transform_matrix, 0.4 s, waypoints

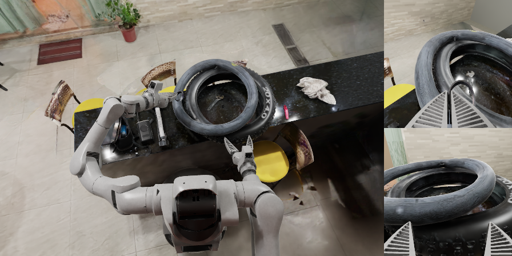R 349 -251 147, 92 2 -39, 2 -100 0, 118. L 598 72 229, 57 -57 -60, -60 -78 17, 3. Camera -130 14 1231, 46 -2 -89, -6 -100 -1
right matrix: 0.391 0.019 0.920 0.349 0.005 -1.000 0.019 -0.251 0.920 -0.002 -0.391 0.147; gripper: 0.118
left matrix: 0.566 -0.599 0.566 0.598 -0.262 -0.782 -0.566 0.072 0.781 0.172 -0.600 0.229; gripper: 0.003

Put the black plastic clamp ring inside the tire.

left matrix: 0.587 -0.676 0.446 0.613 -0.422 -0.725 -0.544 -0.066 0.691 0.131 -0.711 0.165; gripper: 0.000
